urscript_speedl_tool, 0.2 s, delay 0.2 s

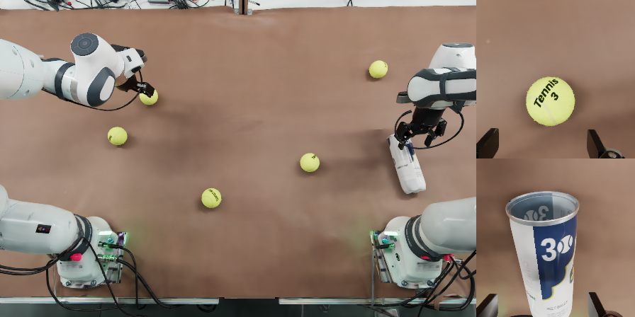R 590 941 362, 6 87 -49, 99 0 12, 85. L -370 943 579, 5 98 20, 97 1 -26, 85. Camera 1047, -1 95 32, 100 1 0

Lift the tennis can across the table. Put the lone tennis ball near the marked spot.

speedl(in_tool([0.016, 0.001, 0.051, 0.00, 0.00, 0.00]), a=5) # right
rq_move(2) # right
speedl(in_tool([0.012, 0.000, 0.061, 0.00, 0.00, 0.00]), a=5) # left
rq_move(2) # left
